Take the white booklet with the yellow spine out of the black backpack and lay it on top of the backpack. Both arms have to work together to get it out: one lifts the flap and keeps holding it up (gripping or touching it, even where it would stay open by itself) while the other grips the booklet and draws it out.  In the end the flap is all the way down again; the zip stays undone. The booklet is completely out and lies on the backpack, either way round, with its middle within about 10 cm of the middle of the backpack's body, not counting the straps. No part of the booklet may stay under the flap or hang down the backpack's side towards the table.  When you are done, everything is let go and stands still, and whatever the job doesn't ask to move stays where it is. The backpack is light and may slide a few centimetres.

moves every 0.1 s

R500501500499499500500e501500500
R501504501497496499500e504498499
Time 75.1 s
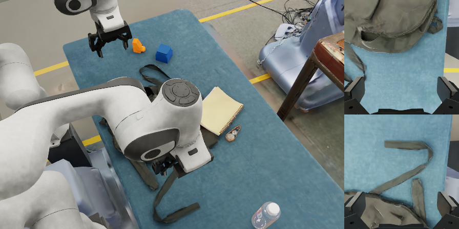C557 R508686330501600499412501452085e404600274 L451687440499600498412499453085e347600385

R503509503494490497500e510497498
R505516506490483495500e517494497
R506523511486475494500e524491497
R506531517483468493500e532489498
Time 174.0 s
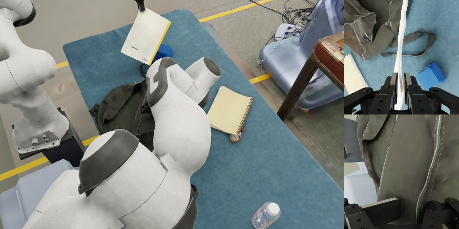C557 R485722393444583502582555514000e491614290 L472689504520585452457552574008e357659479

L492498495494513506493
L491496492495512506493
L490496490496511506493
L489495488496510506493
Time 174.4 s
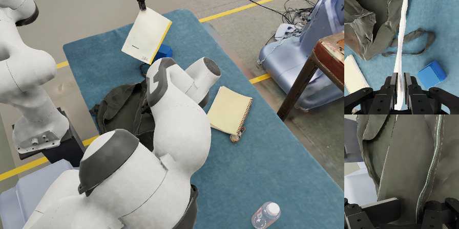C557 R485722393444583502582555514000e491614290 L473689505520585450459553574008e360658480

L488496488496510506493
L487496488497510506493
L489497490498509506493
L491498492499507505493
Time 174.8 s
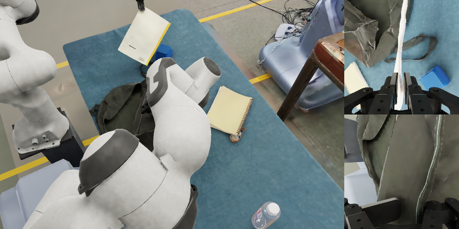C557 R485722393444583502582555514000e491614290 L472688503515584448462554575008e361657480

L492500495499504504493
L494502497499502503493
L496503499
L497503500
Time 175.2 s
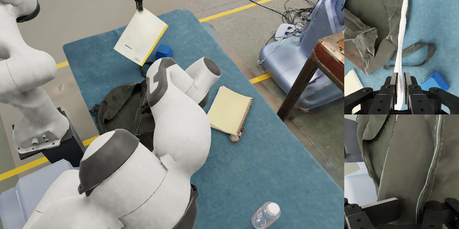C557 R485722393444583502582555514000e491614290 L470687502510584447463552576008e363654479

L499502500
hold
hold
L501500498
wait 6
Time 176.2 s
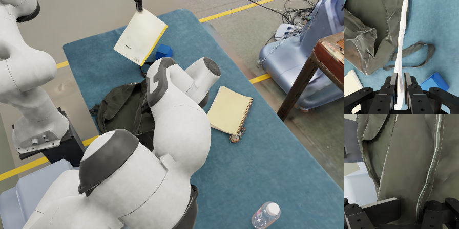C557 R485722393444583502582555514000e491614290 L470688503510584447462553576008e363655479

hold
hold
hold
hold
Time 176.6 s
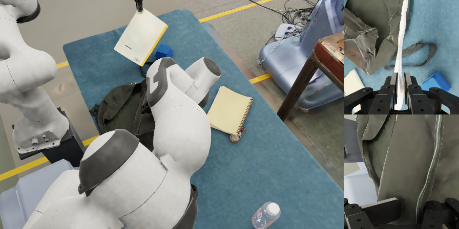C557 R485722393444583502582555514000e491614290 L470688502511583446463554576008e363655480

hold
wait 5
R495498500500500496500
R490496500501500491500
R482493499502500484500
